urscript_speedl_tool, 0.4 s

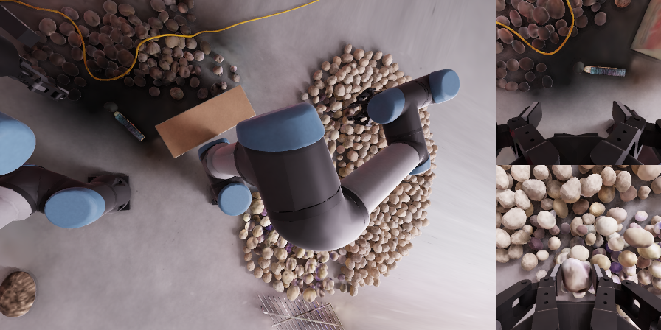R 565 634 164, 0 100 -1, -8 0 -100, 36. L -348 545 172, 1 100 0, 75 -1 -66, 85. Camera 854, 23 97 -5, 97 -23 0

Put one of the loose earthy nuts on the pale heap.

speedl(in_tool([0.033, 0.011, 0.040, 0.01, 0.00, -0.01]), a=5) # right
rq_move(255) # right
speedl(in_tool([0.000, 0.000, 0.000, 0.00, 0.00, 0.00]), a=5) # left
rq_move(0) # left
